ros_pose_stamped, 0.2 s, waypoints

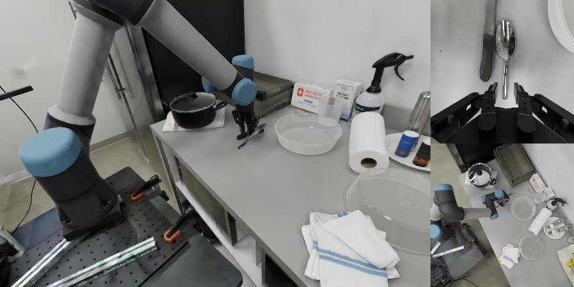R 613 96 65, 0 0 -100, 24 -97 0, 30. Camera 164 -550 545, 35 75 -56, 87 -49 -12
pose: {position: {x: 0.6127, y: 0.0958, z: 0.0652}, orientation: {x: -0.992, y: -0.123, z: 0.001, w: 0.002}}
gripper: {position: 0.0297}

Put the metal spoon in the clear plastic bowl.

pose: {position: {x: 0.6065, y: 0.0958, z: 0.0433}, orientation: {x: -0.992, y: -0.123, z: 0.000, w: 0.001}}
